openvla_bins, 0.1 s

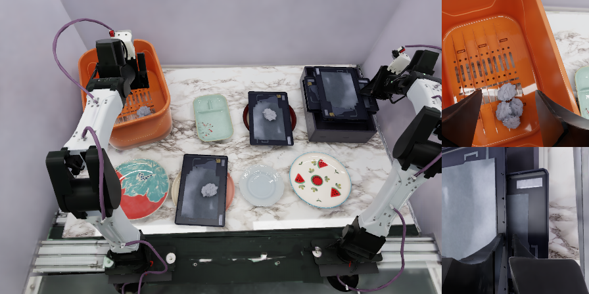R 517 -203 955, -23 -32 92, 92 22 31, 12. L -277 -222 841, -7 -50 86, 100 -7 4, 65. Camera 851, 0 -49 -87

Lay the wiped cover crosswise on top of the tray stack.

128 125 122 128 128 128 33 137 138 123 126 135 141 189
